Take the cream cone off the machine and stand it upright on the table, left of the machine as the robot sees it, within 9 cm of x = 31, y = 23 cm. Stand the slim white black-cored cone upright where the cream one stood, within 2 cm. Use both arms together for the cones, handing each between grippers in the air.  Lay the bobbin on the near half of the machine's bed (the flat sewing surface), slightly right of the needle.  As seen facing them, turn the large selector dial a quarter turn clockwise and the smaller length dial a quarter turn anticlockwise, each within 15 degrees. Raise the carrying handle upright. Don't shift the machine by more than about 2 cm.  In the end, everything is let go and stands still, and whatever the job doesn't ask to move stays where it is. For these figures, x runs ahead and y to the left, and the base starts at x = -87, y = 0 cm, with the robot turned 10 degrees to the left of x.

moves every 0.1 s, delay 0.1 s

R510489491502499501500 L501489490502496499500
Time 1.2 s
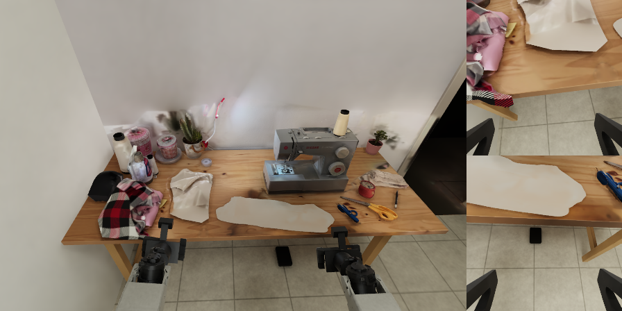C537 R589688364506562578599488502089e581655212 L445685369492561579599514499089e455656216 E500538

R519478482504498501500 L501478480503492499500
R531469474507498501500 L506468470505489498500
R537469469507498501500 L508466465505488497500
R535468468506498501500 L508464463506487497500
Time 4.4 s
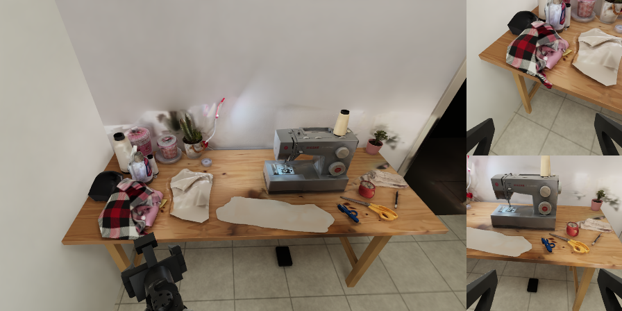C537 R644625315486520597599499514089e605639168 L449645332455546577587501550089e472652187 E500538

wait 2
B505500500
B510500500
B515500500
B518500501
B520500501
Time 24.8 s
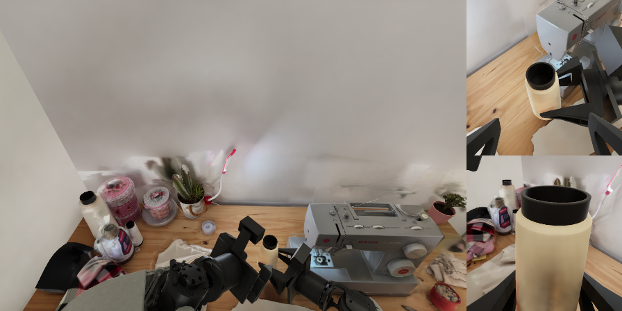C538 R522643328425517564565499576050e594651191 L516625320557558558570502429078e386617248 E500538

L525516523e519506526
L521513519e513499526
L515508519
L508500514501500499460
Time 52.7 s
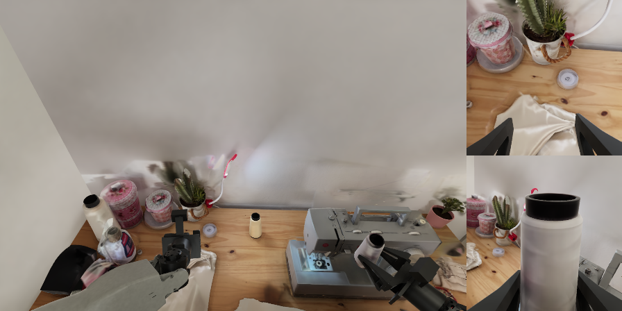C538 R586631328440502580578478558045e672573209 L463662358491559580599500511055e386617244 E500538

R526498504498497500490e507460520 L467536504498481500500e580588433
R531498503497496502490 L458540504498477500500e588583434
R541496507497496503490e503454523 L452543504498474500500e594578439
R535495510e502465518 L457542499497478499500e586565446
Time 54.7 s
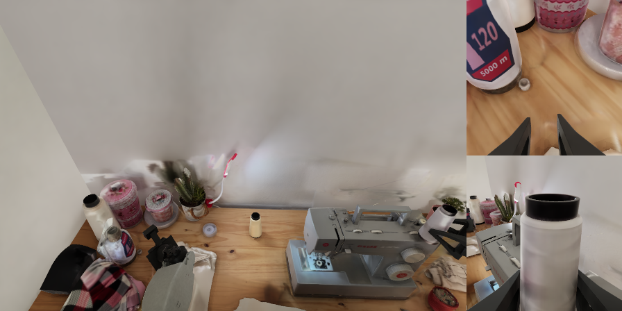C538 R634630346425506565565499576045e672572216 L422701369434556549560501580024e458652235 E500538

R503504531501499502490e483555511 L493515504500491499500
R500502529502499501490e484545514 L501521506499492498500
R499500524502499501490 L495513506500493499500e519493522
R499499514 L493506505500495500500e518495515
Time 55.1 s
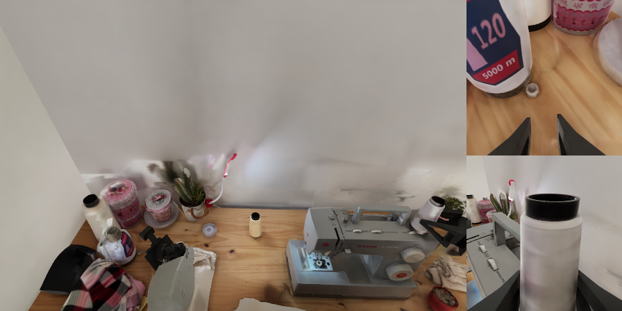C538 R635632356423505564564499577045e667588219 L416706370428557540550501587024e466650242 E500538

R501497507 L497505504500496500500
R501498502 L503508505500497499500
L499509503500496499500
L495507503500496500500e511494514
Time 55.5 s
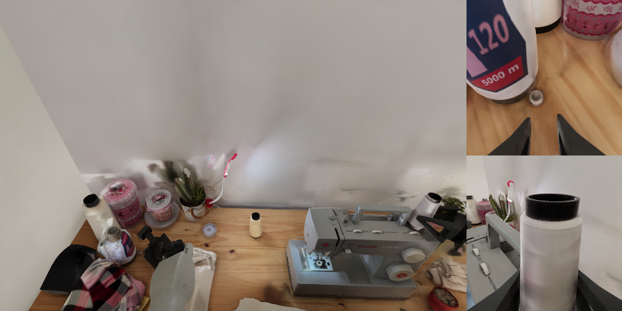C538 R635632357423505564564499577045e666590221 L416709371427557537545501589024e469648247 E500538

L494506503500495500500e512494514
L499506504500496499500
L504506505500498499500
L501504503
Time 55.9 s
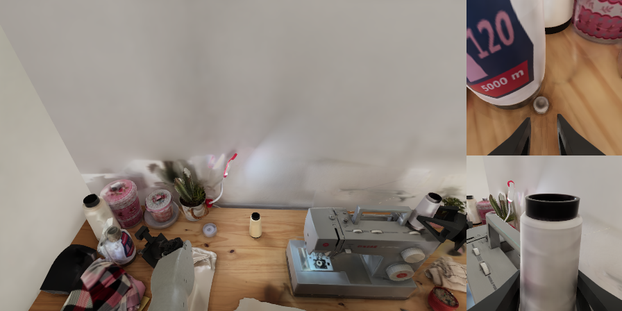C538 R635632357423505564564499577045e666590221 L414710373425557534541501591024e471647251 E500538

L500503500
hold
L500502499
L500502500
hold
L500502499
L500502499
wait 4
R499504503501500501490 L493506500
R497507505501500502490 L488510501
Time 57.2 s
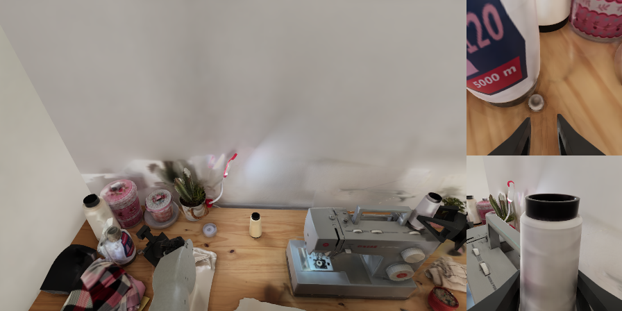C538 R635631358423504564564499577045e665592222 L413712372425557533541501591024e471646252 E500538

R496509506501500503490 L486510501
R496506503 L490504502
R498506501 L494502505e503498507
R499507500 L495503505e504497508
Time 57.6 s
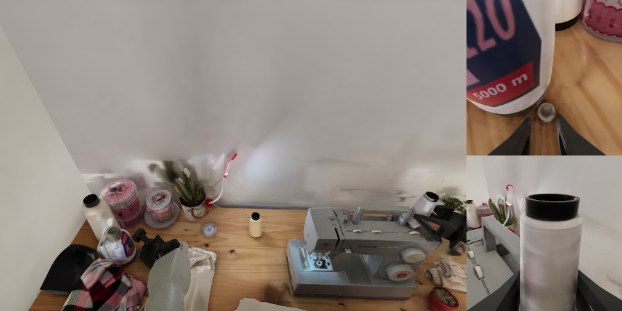C538 R634634359423502563563500577045e664595223 L408714372425557532540501592024e469646254 E500538

R500506500 L498504505
R499505500 L500502505
R498504499 L498504504
R499503500 L496505503
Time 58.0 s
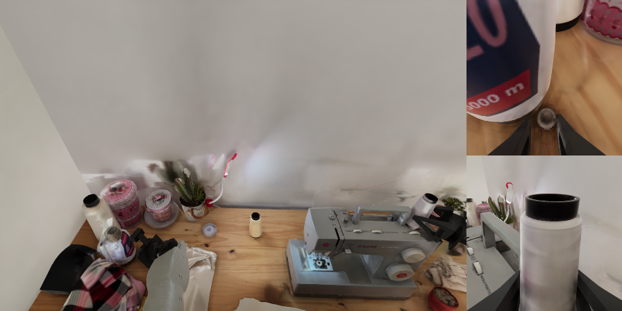C538 R635634359423502564564500577045e663596223 L408715373425558532540501592024e469645256 E500538

R499503499 L495505504
R499502499 L495501504
R498503499 L497500503
R499502500 L498500502e504499503
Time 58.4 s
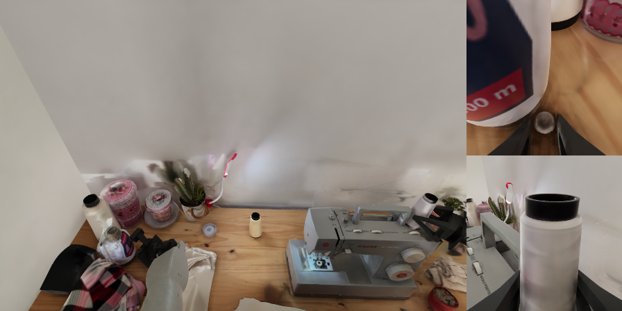C538 R635634359423502564564500577045e663596223 L407716374425557532540501592024e469644257 E500538

L499500501501500500484e504499502
L501501501500500500484
R499502500 L502501501500500500492
L500501500500500500492
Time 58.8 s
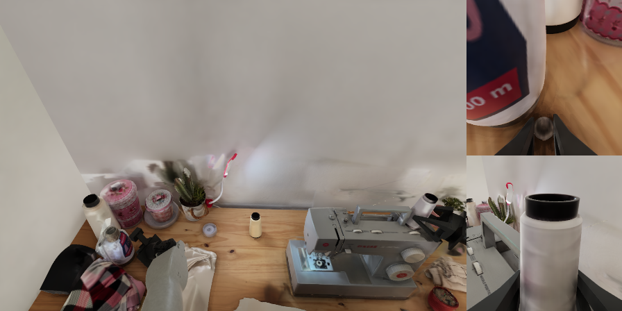C538 R635634359423502564564500577045e663596223 L406716374425557533541501591017e469644258 E500538

L500501500500500500492
hold
hold
hold
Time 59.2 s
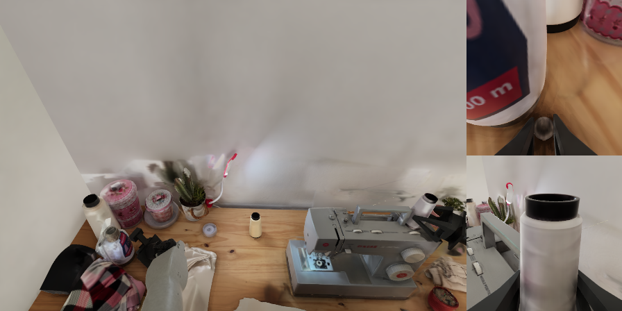C538 R634634359423501564564499577045e663596223 L406716374425557533540501592017e470644257 E500538

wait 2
R499501499
R498501498
R498501498 L509489497
R498500498 L518478493
R499500498 L518479493
L523484492501506500490
